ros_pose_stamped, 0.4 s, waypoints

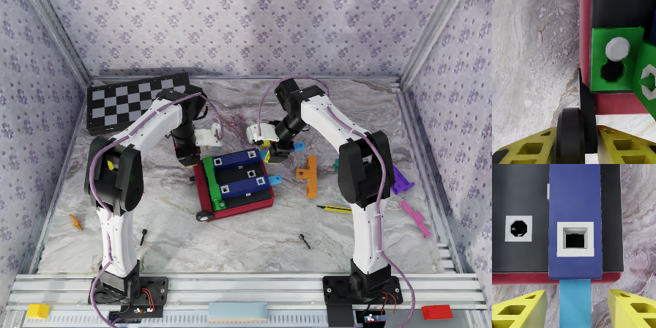R 371 -61 97, -10 49 -86, 97 25 3, 42. L 361 164 85, 0 1 -100, -97 -25 0, 22. Camera -170 -2 953, 50 0 -86, 0 -100 0
right_pose: {position: {x: 0.3706, y: -0.0611, z: 0.0965}, orientation: {x: -0.589, y: -0.765, z: -0.170, w: 0.197}}
right_gripper: {position: 0.0418}
left_pose: {position: {x: 0.3605, y: 0.1636, z: 0.0850}, orientation: {x: -0.791, y: 0.611, z: 0.004, w: 0.005}}
left_gripper: {position: 0.0220}

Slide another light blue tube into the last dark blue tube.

right_pose: {position: {x: 0.3889, y: -0.1282, z: 0.0902}, orientation: {x: -0.588, y: -0.763, z: -0.173, w: 0.207}}
right_gripper: {position: 0.0427}
left_pose: {position: {x: 0.3595, y: 0.1615, z: 0.0842}, orientation: {x: -0.788, y: 0.616, z: -0.001, w: 0.003}}
left_gripper: {position: 0.0062}
